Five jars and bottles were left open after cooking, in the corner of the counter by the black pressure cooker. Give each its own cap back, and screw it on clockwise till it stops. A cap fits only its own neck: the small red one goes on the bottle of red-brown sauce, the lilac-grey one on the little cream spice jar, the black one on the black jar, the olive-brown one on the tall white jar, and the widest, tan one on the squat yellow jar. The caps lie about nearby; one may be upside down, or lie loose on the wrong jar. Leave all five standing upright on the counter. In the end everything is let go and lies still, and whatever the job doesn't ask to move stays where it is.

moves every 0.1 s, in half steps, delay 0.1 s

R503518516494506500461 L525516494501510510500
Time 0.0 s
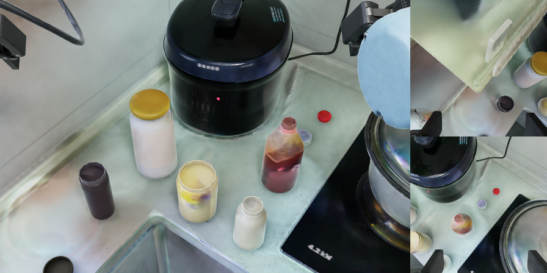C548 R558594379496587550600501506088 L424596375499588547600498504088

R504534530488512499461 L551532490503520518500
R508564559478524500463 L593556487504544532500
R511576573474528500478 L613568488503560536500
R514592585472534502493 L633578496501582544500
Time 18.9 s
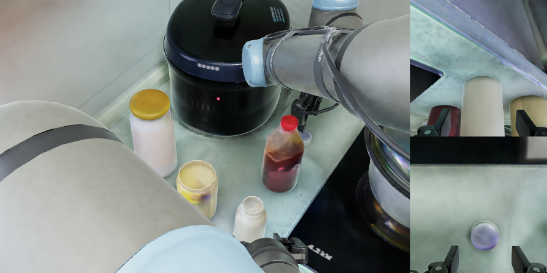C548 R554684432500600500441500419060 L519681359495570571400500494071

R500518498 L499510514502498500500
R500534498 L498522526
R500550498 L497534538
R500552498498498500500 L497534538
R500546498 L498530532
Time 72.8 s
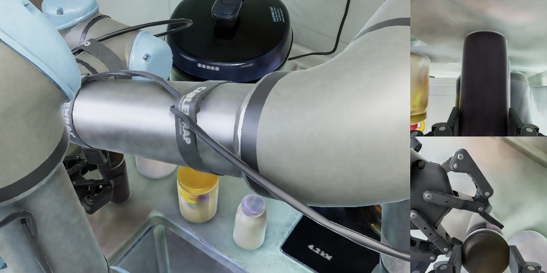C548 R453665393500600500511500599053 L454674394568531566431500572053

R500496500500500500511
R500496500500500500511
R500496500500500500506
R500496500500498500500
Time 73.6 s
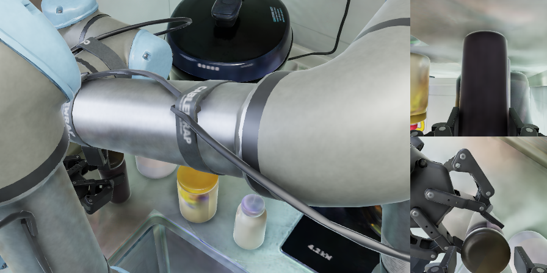C548 R453665393500600500509500600064 L454674394568531566431500572053

R502510500500500500460
R502506500500500500460
R502506498500500500460
R506502496498500498460
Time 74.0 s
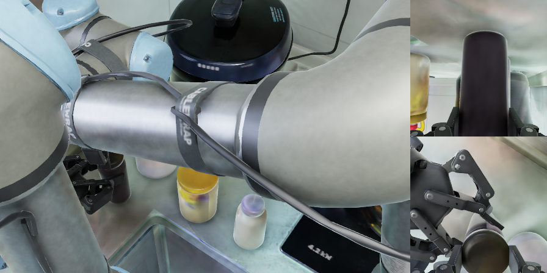C548 R453665393500600501509499600053 L454674394568531566431500572053

R504504496498500498460
R504502496
R504504498
R504504498
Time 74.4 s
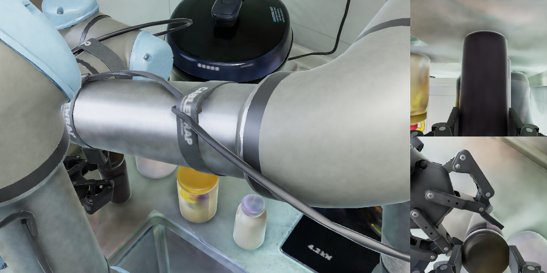C548 R453665393500600501509499600053 L454674394569531566431500572053

R504504498
R502504498498516500490
R502506498498532500490
R502506496498544500490
R502508496500544498490
R502510496500544498490
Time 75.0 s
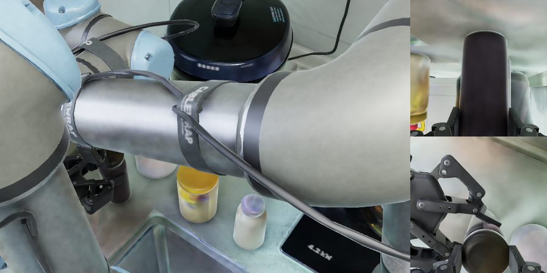C548 R453665393500600500528500596053 L454674394569531566431500572053

R504510496498544498490
R502510496498542500490
R502510496498544500490
R502512496498544500490
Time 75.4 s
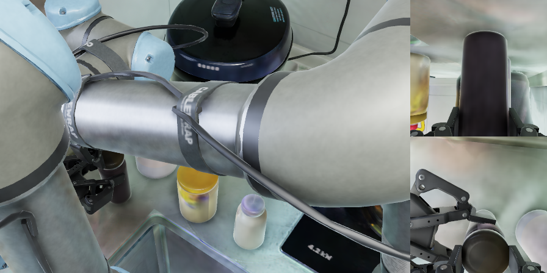C548 R453665393500600501556499583053 L454674394569531566431500572053

R502510496498544498490
R502508496498542498490
R504508496498544498490
R502508496498544498490
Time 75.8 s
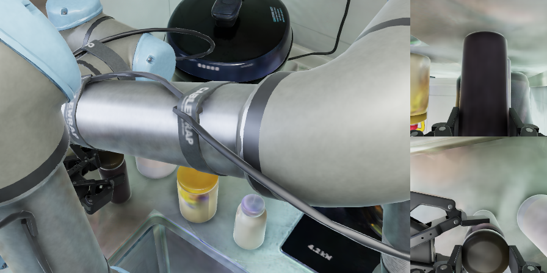C548 R453665393500600501575499567053 L454674394569531566431500572053

R502508496498544500490
R502508496498544500490
R502508496498544500490
R502506494498544498490
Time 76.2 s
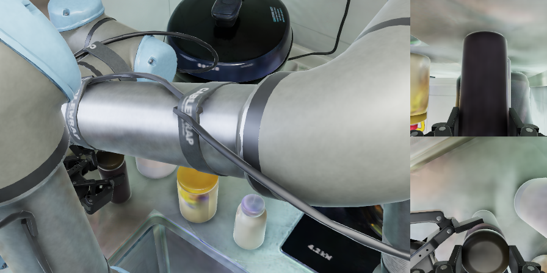C548 R453666393500600501590500543053 L454674394569531566431500572053

R502508494498542498490
R502508494498542500490
R500510494498544500490
R500508494498544500490
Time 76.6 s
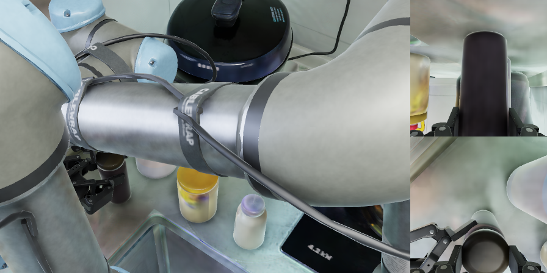C548 R453666393500600501599500517053 L454674394569531566431500572053

R500506494498544500490
R500508494498542500490
R500508494498544500490
R500508494498544500490
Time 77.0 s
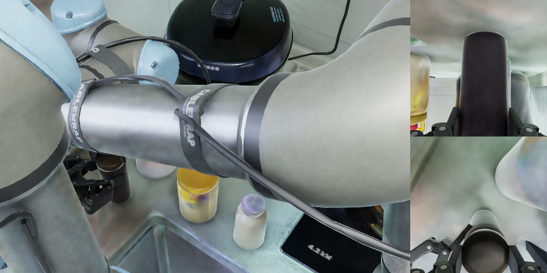C548 R453666393500600501599500489053 L454674394569531566431500572053

R500508494498544498490
R500510494498554498490
R500512494498568500490
R500510496498542500490
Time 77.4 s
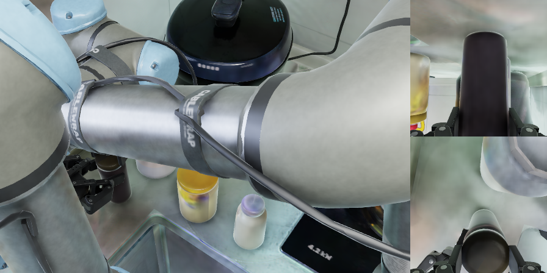C548 R453666393500600501592500462053 L454674394569531566431500572053

R500508496498542500490
R500510494498554498490
R500512494498570500490
R500512494498552498490
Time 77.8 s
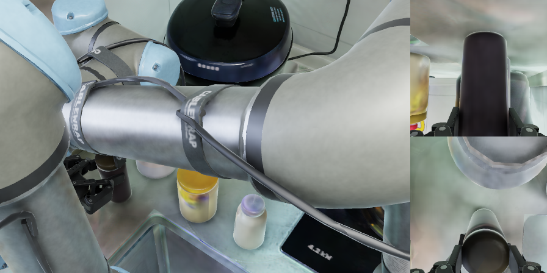C548 R453666393500600501584500445053 L454674394569531566431500572053

R500514496498582500490
R500512496498552498490
R500514496498582498490
R500512496498552498490
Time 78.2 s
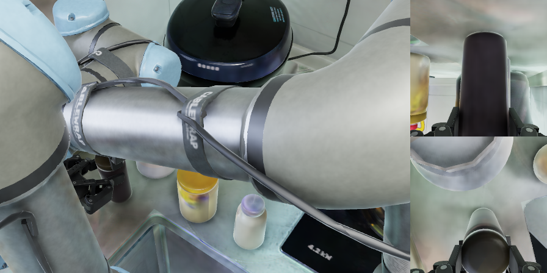C548 R453666393500600501565501424053 L454674394568531566431500572053

R500516496498588498490
R500512496500556500490
R500516496498568498490
R500516498500568498490
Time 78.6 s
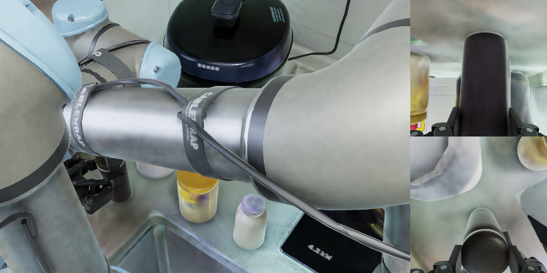C548 R453666393500600501540501408053 L454674394568531566431500572053

R500518498498574498490
R500500500500500500490
R500500500500500500490
R500500500500508500490
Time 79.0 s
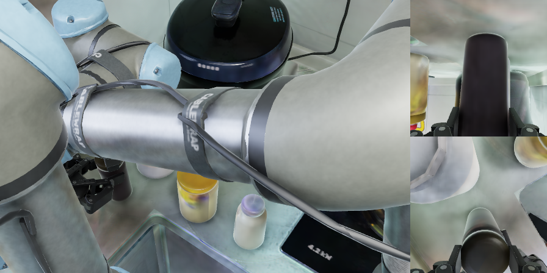C548 R453667393500600501535501406053 L454674394568531566431500572053

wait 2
R498500502
R498500504
R498500504
R498500504
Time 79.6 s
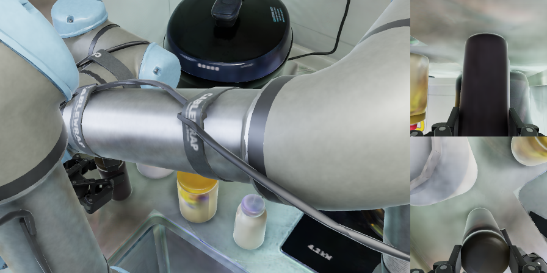C548 R453667393500600501534501406053 L454674394568531566431500572053

R498500502500514500490
R498500502500528500490
R498500502500542500490
R500500500500500500490
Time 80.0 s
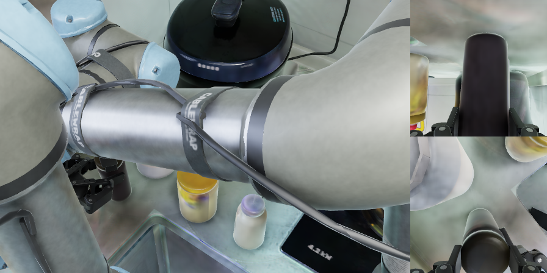C548 R453667393500600501524500403053 L454674394568531566431500572053

R500500500500500500490
R500500500500494500490
R500500500500512500490
hold
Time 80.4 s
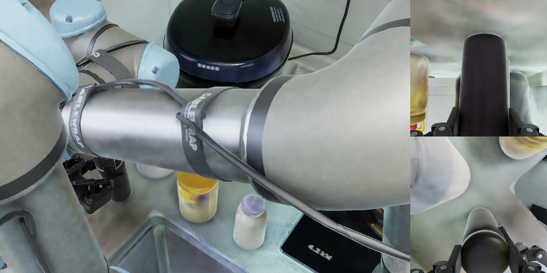C548 R453667393500600500520500402053 L454674394568531566431500572053

R500500500500500500514 L500500496498500500516
R500500500500500500513 L500500496498500500516
R500498500500500500513 L500500496500500500516
R502500502500500500508 L500500498500500500511
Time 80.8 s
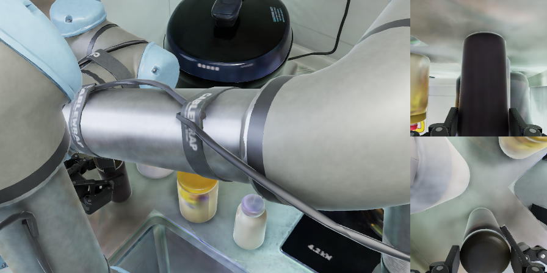C548 R453666393500600500520500402062 L454674394568531566431500572063

hold
hold
hold
hold
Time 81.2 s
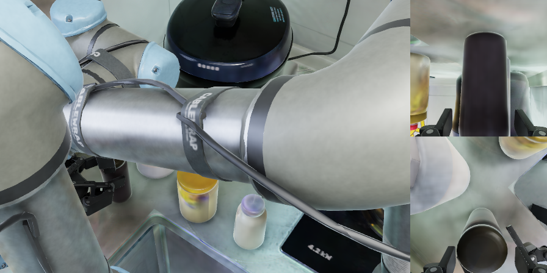C548 R453666393500600500520500402066 L454674394568531566431500572069

R500490500 L504500502
R500480500 L506500504
R500472500 L508500505500500500460
R500472500 L504500502500498500460
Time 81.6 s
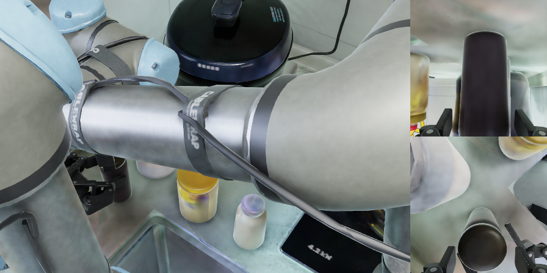C548 R453664393500600500520500402066 L455674394568531566431500572068

R500482500 L502500502500500500460
R500490500 L502500500500500498460
L500500500500500498460
L500500500500500500460
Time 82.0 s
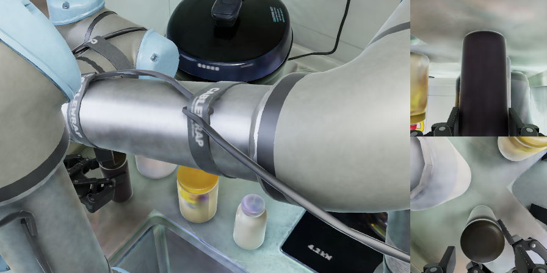C548 R453662393500600500520500402066 L455674395568531566430500572053

R500494498 L498500496
R500490498 L497498490
R500482500 L490496477
R500480500 L486494469
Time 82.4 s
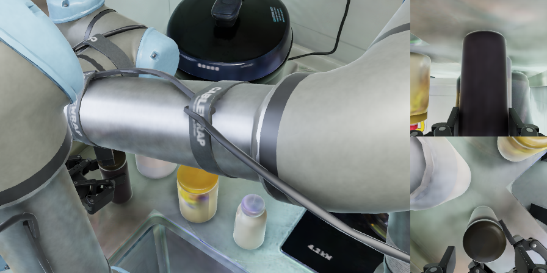C548 R453660393500600500520500402066 L455674393568531566431501572053

R500478500 L481496460
R500480498 L479496456
R498482500 L479500456
R500486500 L483500461
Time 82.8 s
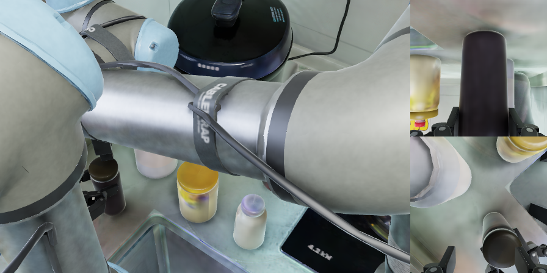C548 R453657393500600500520500402066 L452674386568531566431500572053

R500490500 L488502473
R500494498 L492502479
L497502492
L498500496
